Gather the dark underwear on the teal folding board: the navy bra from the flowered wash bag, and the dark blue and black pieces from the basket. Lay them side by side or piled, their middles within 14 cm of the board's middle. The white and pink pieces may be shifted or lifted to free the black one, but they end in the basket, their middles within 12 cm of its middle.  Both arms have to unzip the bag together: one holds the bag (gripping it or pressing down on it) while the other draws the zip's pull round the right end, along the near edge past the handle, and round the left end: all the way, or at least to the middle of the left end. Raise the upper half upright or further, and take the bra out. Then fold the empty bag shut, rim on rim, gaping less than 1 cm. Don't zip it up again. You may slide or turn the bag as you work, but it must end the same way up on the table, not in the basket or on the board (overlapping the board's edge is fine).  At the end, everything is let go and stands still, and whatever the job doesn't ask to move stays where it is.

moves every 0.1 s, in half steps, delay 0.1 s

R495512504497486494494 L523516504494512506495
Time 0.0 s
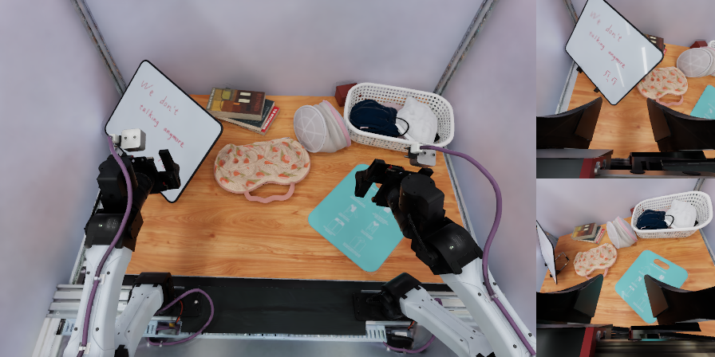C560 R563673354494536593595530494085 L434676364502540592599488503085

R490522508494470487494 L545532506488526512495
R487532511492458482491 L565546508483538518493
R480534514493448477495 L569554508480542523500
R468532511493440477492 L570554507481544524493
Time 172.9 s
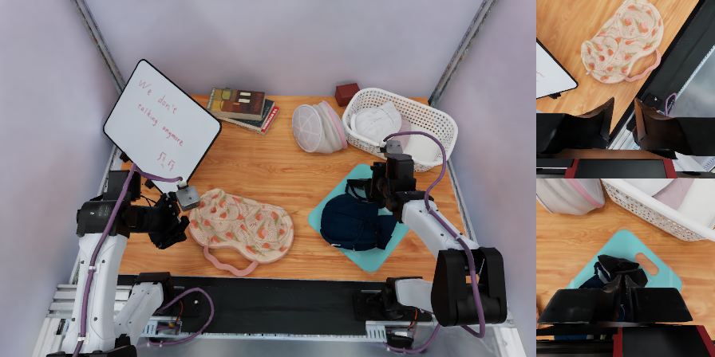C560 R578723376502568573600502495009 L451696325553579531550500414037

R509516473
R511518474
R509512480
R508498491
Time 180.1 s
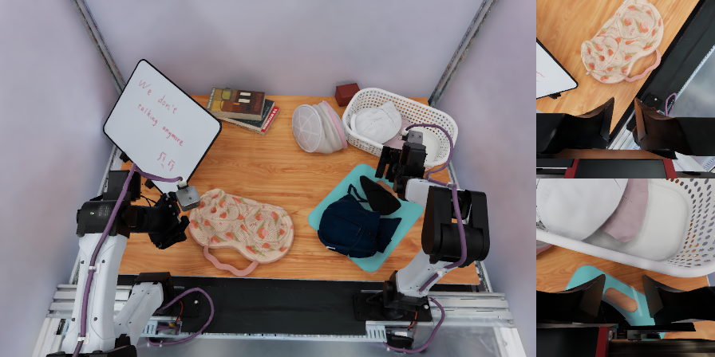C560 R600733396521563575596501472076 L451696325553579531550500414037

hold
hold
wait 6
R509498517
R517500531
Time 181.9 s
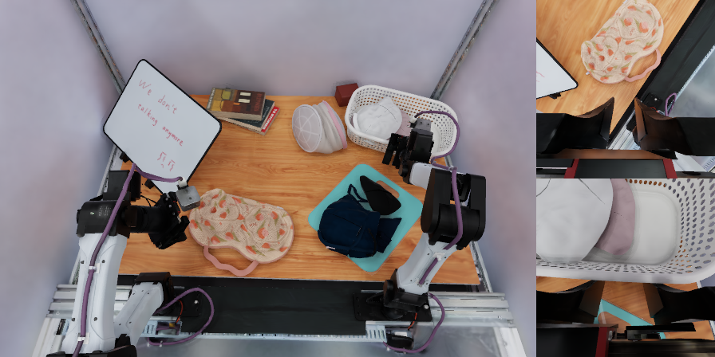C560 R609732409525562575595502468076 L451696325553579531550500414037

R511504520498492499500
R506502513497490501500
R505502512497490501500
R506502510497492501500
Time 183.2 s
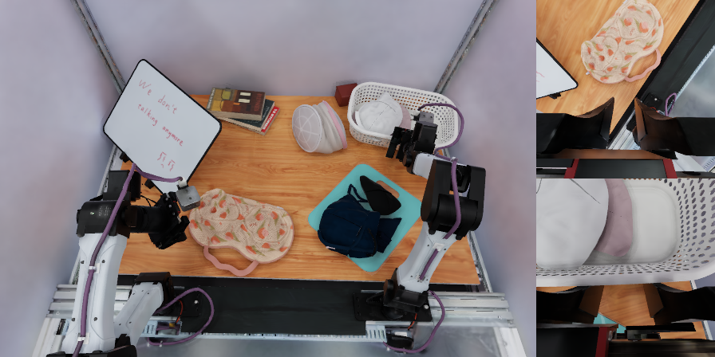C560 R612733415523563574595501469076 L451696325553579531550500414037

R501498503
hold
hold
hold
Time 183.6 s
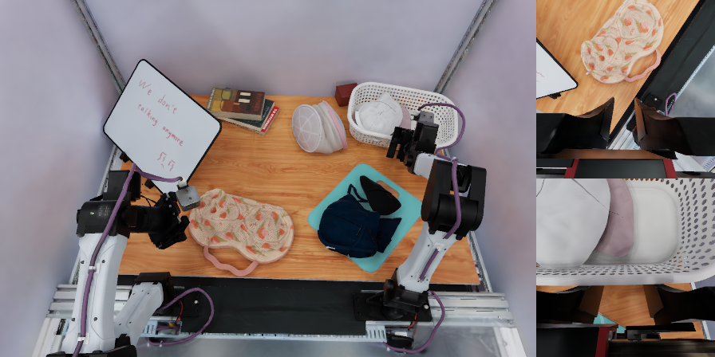C560 R612733415522563575596502471076 L451696325553579531550500414037

hold
hold
R494490475
R487482451
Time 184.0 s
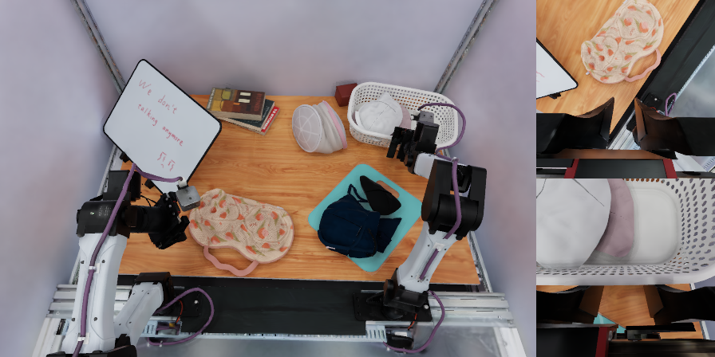C560 R612733415521563575596501471076 L451696325553579531550500414037

R483454434499500502500
R481420429497500501500
R484378440497498501500
R482372436492496502500
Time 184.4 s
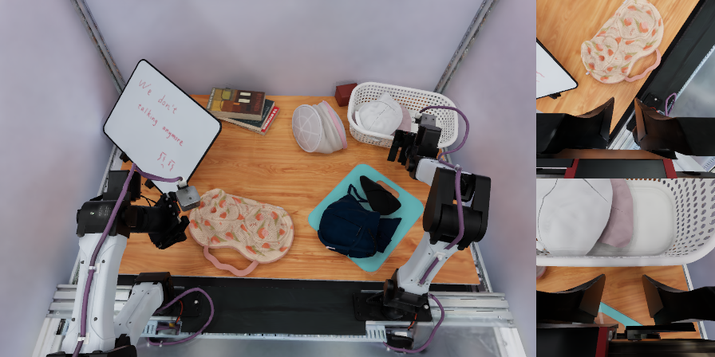C560 R611726409522561576596502472076 L451696325553579531550500414037

R480386428484496504500
R479392425481496505500
R472412402478494506500
R465428382478492506500
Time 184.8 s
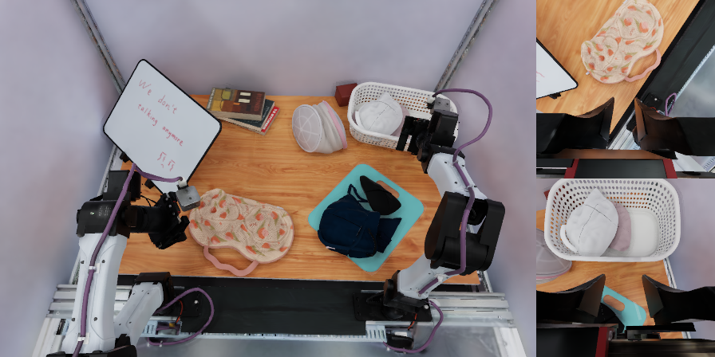C560 R609703403520560577596502474076 L451696325553579531550500414037

R462454371478492506500
R461472373479492504500
R461490377481494505500
R467516402479496504500
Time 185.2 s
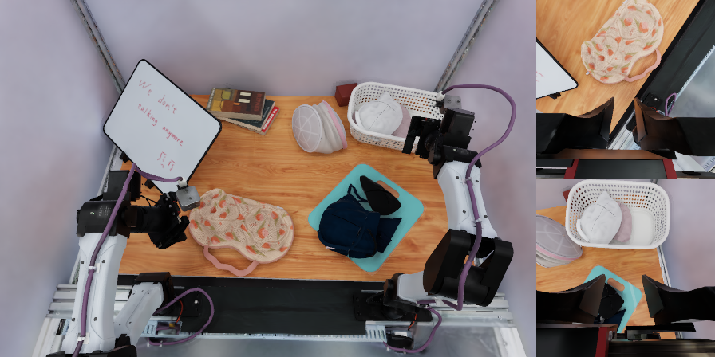C560 R606692390518561578597501476076 L451696325553579531550500414037

R468526400476496505500
R466524399478494506500
R463520385478494506500
R467516402481494505500
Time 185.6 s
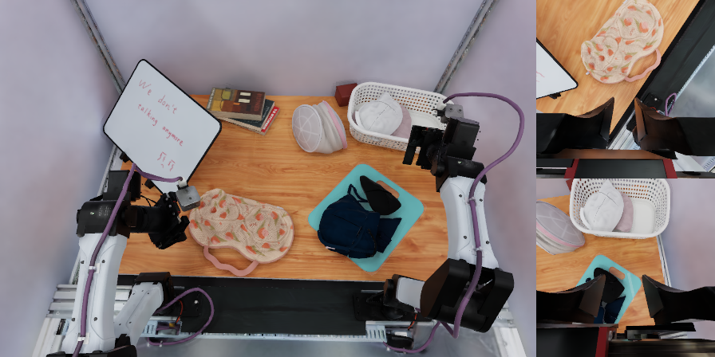C560 R602690379516563576598501478076 L451696325553579531550500414037

R469512403482494503500
R468520400481494505500
R464522388478494506500
R471522404481496505500
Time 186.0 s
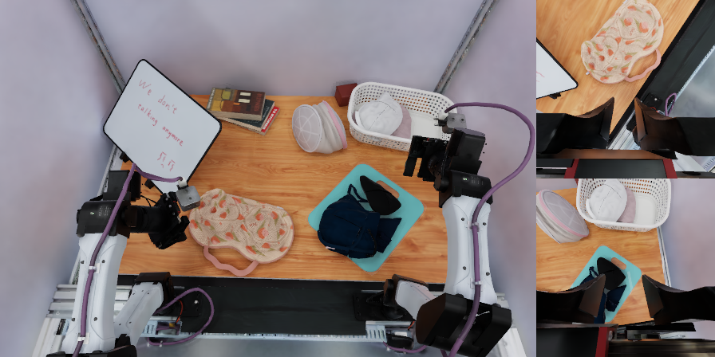C560 R599685369515563576598501481076 L451696325553579531550500414037

R469520403481496505500
R468524400478494506500
R467524395475494506500
R470522408478494506500
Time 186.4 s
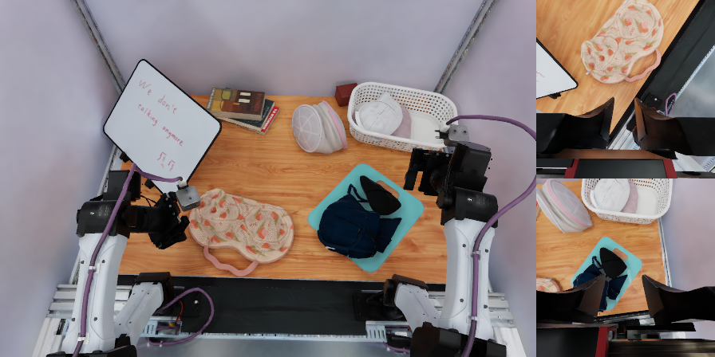C560 R595683357513564576598501482076 L451696325553579531550500414037

R472518417481496505500
R476516426481496505500
R478510431484496504500
R479504437486496504500
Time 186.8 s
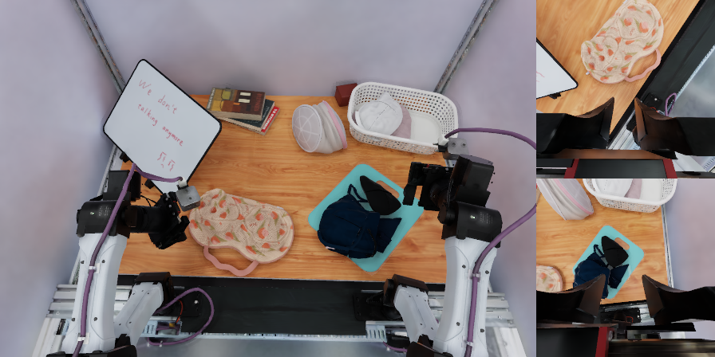C560 R593683348511567573599501484076 L451696325553579531550500414037

R480504444489496503500
R483506450489498503500
R485508454489498503500
R485508459489498503500
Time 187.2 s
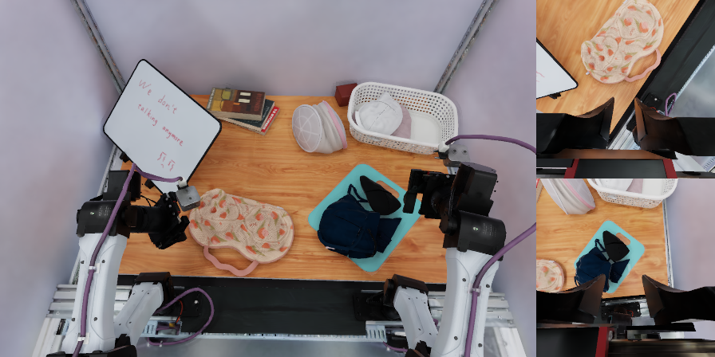C560 R591682343511567573599501485076 L451696325553579531550500414037

R485506459489498503500
R485506459491498504500
R486508464489498503500
R488510470491498504500
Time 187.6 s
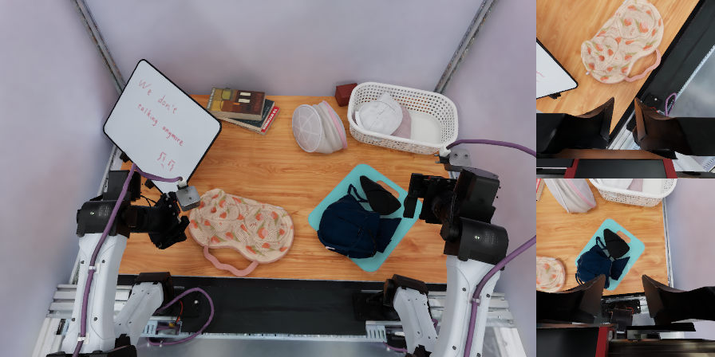C560 R590680339511567573599501485076 L451696325553579531550500414037

R489510475491498504500
R490510478492498502500
R492510479492498502500
R492510479492498502500
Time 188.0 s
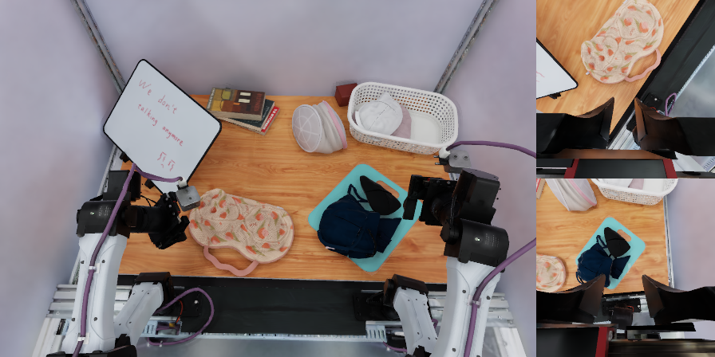C560 R590681339510568573599501485076 L451696325553579531550500414037

R493508480492498502500
R494506487
R497504494
hold
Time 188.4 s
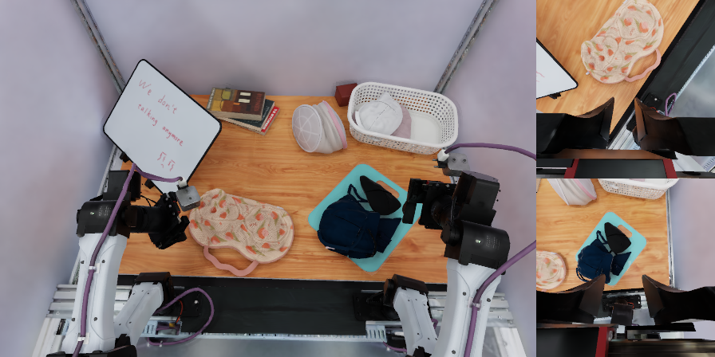C560 R589682336509570571599501486076 L451696325553579531550500414037

hold
hold
hold
hold
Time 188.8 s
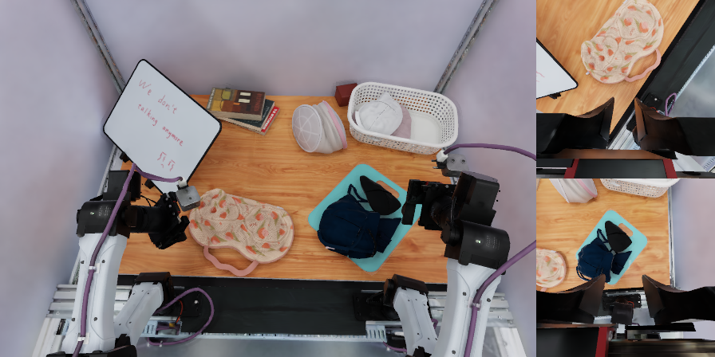C560 R588682336508571570599501487076 L451696325553579531550500414037

hold
hold
hold
hold
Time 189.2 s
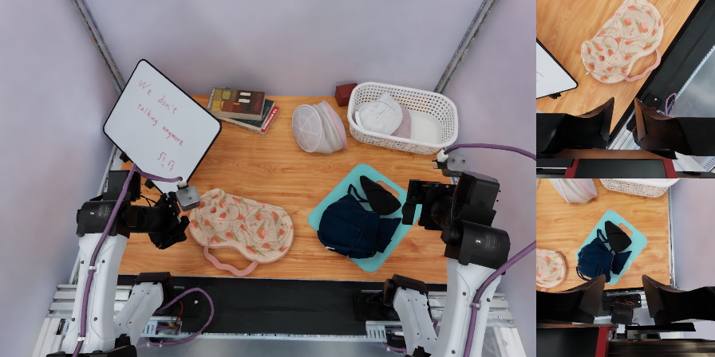C560 R589682336509571570599501487076 L451696325553579531550500414037

hold
hold
hold
hold
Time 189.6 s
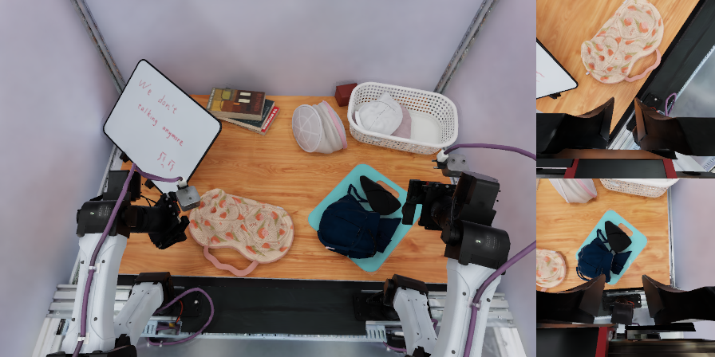C560 R589682336509571570599501487076 L451696325553579531550500414037

hold
hold
